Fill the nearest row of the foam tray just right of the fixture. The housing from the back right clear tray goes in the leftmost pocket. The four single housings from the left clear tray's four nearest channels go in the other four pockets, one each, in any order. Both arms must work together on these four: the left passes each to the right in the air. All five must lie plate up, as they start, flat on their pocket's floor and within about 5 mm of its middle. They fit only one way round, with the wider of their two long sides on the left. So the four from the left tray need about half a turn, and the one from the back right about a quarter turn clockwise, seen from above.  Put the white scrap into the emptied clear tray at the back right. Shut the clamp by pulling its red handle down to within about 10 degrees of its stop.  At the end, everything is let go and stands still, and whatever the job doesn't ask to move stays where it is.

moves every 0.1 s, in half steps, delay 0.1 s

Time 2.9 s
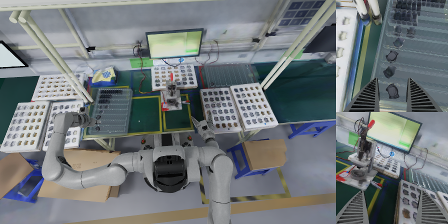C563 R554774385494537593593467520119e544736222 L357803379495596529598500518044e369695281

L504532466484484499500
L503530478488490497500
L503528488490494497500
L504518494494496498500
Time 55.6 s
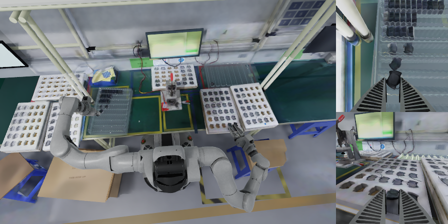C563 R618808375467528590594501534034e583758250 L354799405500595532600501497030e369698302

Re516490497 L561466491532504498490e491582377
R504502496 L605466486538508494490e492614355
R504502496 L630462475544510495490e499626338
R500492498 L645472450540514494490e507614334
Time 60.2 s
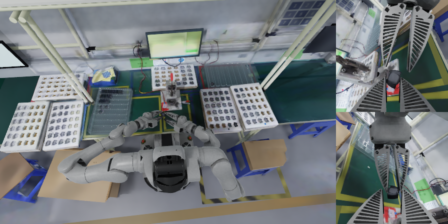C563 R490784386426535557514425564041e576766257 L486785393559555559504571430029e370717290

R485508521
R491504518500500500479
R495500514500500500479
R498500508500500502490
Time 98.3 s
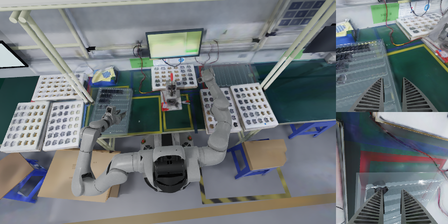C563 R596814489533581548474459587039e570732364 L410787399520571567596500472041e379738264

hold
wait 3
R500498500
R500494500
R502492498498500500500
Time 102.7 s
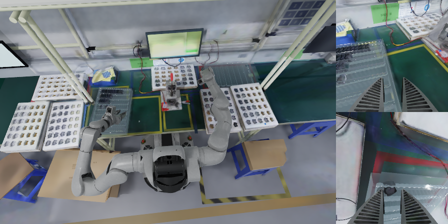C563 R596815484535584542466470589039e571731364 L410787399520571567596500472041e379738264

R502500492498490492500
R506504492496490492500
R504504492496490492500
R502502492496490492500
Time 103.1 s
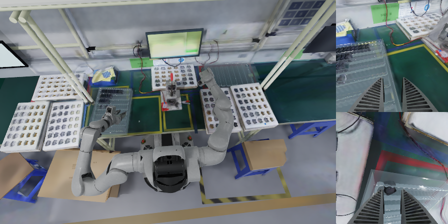C563 R596815483536582544458473586039e574731363 L410787399520571567596500472041e379738264

R503504490496490492500
R502506494498494496500
R502510496
R502512500
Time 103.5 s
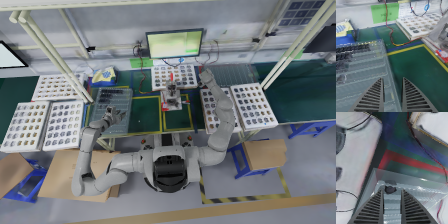C563 R597815483537582545453475585039e576731362 L410787399520571567596500472041e379738264

R502512500
R500500500
hold
R498494494
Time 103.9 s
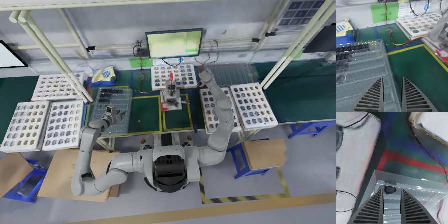C563 R597815483537582544454475585039e575731362 L410787399520571567596500472041e379738264

R496492492
R498496494
hold
hold
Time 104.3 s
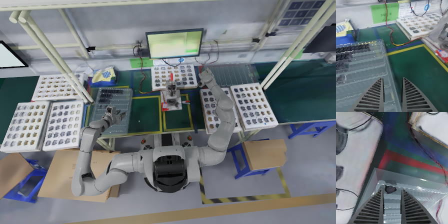C563 R596814483537582544453475585039e577731362 L410787399520571567596500472041e379738264

hold
hold
hold
hold
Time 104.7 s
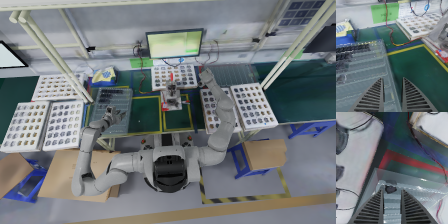C563 R596814483537582544453475585039e577731362 L410787399520571567596500472041e379738264

hold
R500500502502504502500
R502500504504508506500
R498500504504510508500
R498498506504508508500
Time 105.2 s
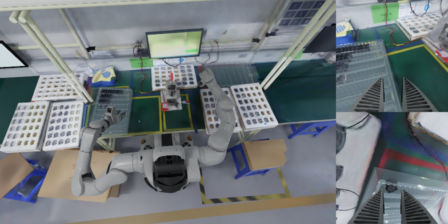C563 R597814483537582544458473586039e576731362 L410787399520571567596500472041e379738264

R496498508504508506500
R497496510504508506500
R493496512504508508500
R493494512504508508500
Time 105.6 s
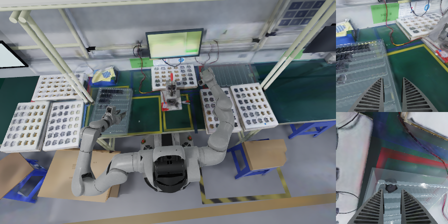C563 R598814483536583543464470588039e574731363 L410787399520571567596500472041e379738264

R493492512504508508500
R493490514506508508500
R495490514506508506500
R495492512506508506500
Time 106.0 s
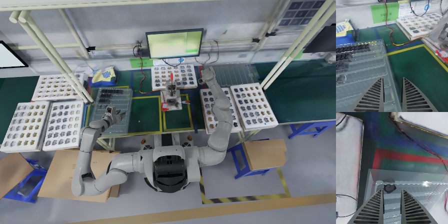C563 R598814484535584542471467590039e571731364 L410787399520571567596500472041e379738264

R493492514506504504500
R495494514506502502500
R495498514
R495500512504500502500
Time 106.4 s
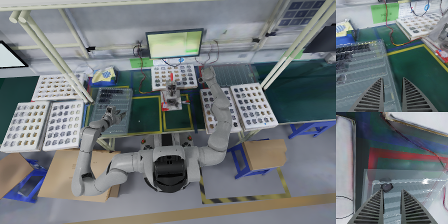C563 R598813486534583543474464590039e570731365 L410787399520571567596500472041e379738264

R491500510e506502498
R494502508
R500500500500500500500
R500500500
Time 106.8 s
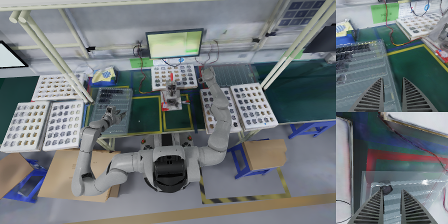C563 R597814486533583544474463589039e569730365 L410787399520571567596500472041e379738264

hold
R498496502
R498496502
R498498502
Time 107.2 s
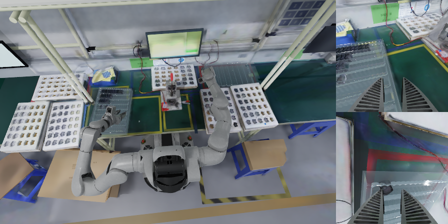C563 R597814486533584544474464589039e569730365 L410787399520571567596500472041e379738264

hold
hold
hold
hold
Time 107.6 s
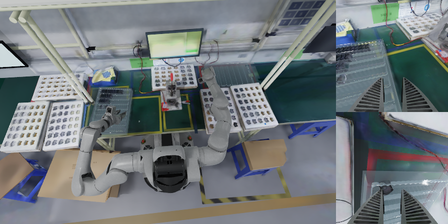C563 R597814486534583544474464589039e568730365 L410787399520571567596500472041e379738264

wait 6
R500504502
R500506502
R498506500
R498504500502500500500
R498500502e512504495
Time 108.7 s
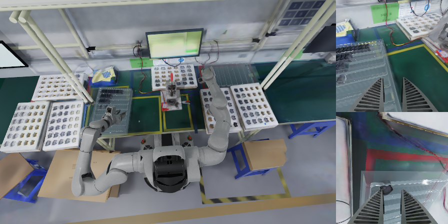C563 R596814487533583545474463589039e568730365 L410787399520571567596500472041e379738264

R504502500
R506500502502500500500
R502500504e508506494
R504502502502500500500
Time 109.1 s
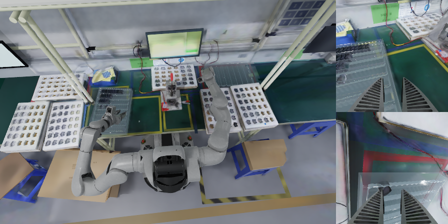C563 R597814488533583546474461588039e569730365 L410787399520571567596500472041e379738264

R502506502
R500504504504500500500
R498508504
R504512502e490508497
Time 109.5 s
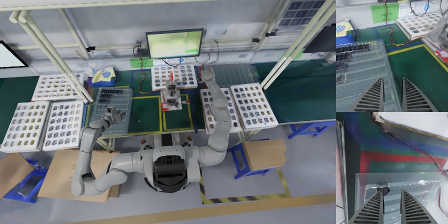C563 R596814489533581548474459587039e569731365 L410787399520571567596500472041e379738264

R502508500502500500500
R500502500
R504502498e498508496
R504502500502502500500
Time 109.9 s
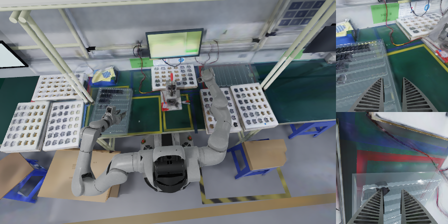C563 R596813491533581549474458587039e569731365 L410787399520571567596500472041e379738264

R500508498
R504506498
R506504500
R504500498
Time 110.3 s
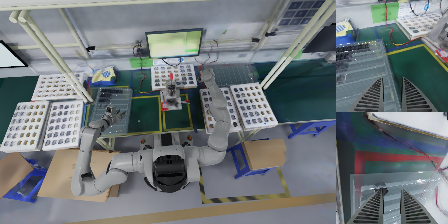C563 R595814491533580550474457586039e568731365 L410787399520571567596500472041e379738264

R504496498e508506494
R506498496
R500500500
hold
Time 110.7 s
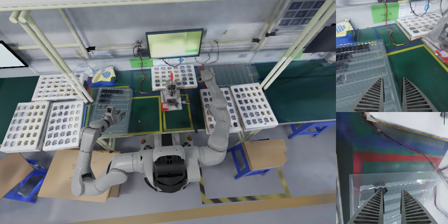C563 R596814491533581549475457587039e567731365 L410787399520571567596500472041e379738264

R496496504
R500496502
R502496502
R504498500e514502497
